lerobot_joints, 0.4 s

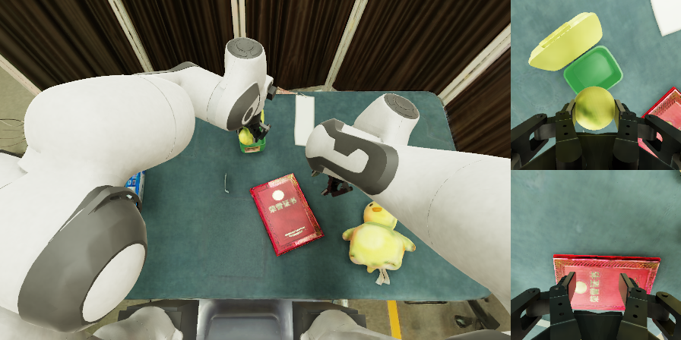R joints -11 -4 11 -150 21 138 5, 402 -214 123, -10 22 -97, -92 -40 0, 50. L joints -21 22 -5 -114 2 135 -44, 549 -3 123, -2 0 -100, -45 -89 0, 43. Camera 139 -31 851, 38 0 -93, 2 -100 0
{"right_j1.pos": -11.4, "right_j2.pos": -3.9, "right_j3.pos": 11.4, "right_j4.pos": -149.9, "right_j5.pos": 20.8, "right_j6.pos": 138.2, "right_j7.pos": 5.1, "right_grip.pos": 58, "left_j1.pos": -20.5, "left_j2.pos": 21.6, "left_j3.pos": -4.5, "left_j4.pos": -114.2, "left_j5.pos": 2.0, "left_j6.pos": 134.9, "left_j7.pos": -44.3, "left_grip.pos": 50}

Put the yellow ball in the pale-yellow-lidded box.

{"right_j1.pos": -11.4, "right_j2.pos": -3.9, "right_j3.pos": 11.4, "right_j4.pos": -149.9, "right_j5.pos": 20.8, "right_j6.pos": 138.2, "right_j7.pos": 5.1, "right_grip.pos": 59, "left_j1.pos": -21.6, "left_j2.pos": 31.9, "left_j3.pos": -3.5, "left_j4.pos": -107.2, "left_j5.pos": 2.5, "left_j6.pos": 138.9, "left_j7.pos": -46.5, "left_grip.pos": 3}
